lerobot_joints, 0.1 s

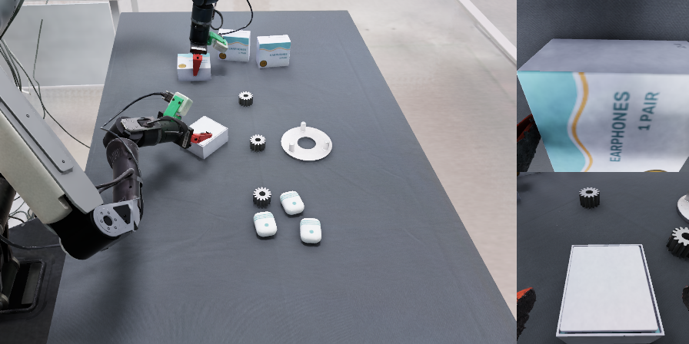R joints -8 144 -49 -106 -57 66, 354 -17 76, 65 62 -44, 69 -72 0, 99. L joints -19 127 -79 11 80 -49, 372 351 36, -17 1 -99, -4 -100 0, 98. Camera 369 -921 820, 12 70 -71, 99 -14 4
{"right_j1.pos": -8.5, "right_j2.pos": 143.7, "right_j3.pos": -48.7, "right_j4.pos": -106.4, "right_j5.pos": -57.0, "right_j6.pos": 66.3, "right_grip.pos": 100, "left_j1.pos": -18.6, "left_j2.pos": 127.3, "left_j3.pos": -78.6, "left_j4.pos": 11.3, "left_j5.pos": 80.5, "left_j6.pos": -48.7, "left_grip.pos": 98}

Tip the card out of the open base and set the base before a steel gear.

{"right_j1.pos": -8.5, "right_j2.pos": 143.7, "right_j3.pos": -48.7, "right_j4.pos": -106.4, "right_j5.pos": -57.0, "right_j6.pos": 66.3, "right_grip.pos": 100, "left_j1.pos": -18.6, "left_j2.pos": 127.3, "left_j3.pos": -78.6, "left_j4.pos": 11.3, "left_j5.pos": 80.5, "left_j6.pos": -48.7, "left_grip.pos": 100}
